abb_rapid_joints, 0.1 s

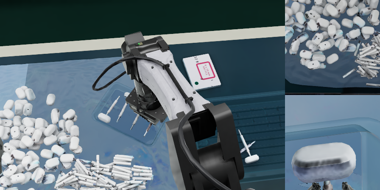R joints 15 142 120 -73 5 54, 447 -76 18, -5 -9 -99, -64 -76 10, 17. L joints 13 78 99 -85 6 11, 274 229 312, 45 0 -90, 0 -100 1, 94. Camera 55 -13 805, 51 -5 -86, -9 -100 0
T_ROB_R: MoveAbsJ [14.6,141.6,120.3,-72.7,4.5,53.9], vmax, fine, tool0;
T_ROB_R: g_MoveTo 16.8;
T_ROB_L: MoveAbsJ [13.1,77.6,98.8,-84.8,6.3,11.4], vmax, fine, tool0;
T_ROB_L: g_MoveTo 94.0;

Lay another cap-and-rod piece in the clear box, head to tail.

T_ROB_R: MoveAbsJ [14.8,142.1,120.9,-74.2,4.7,54.1], vmax, fine, tool0;
T_ROB_R: g_MoveTo 17.1;
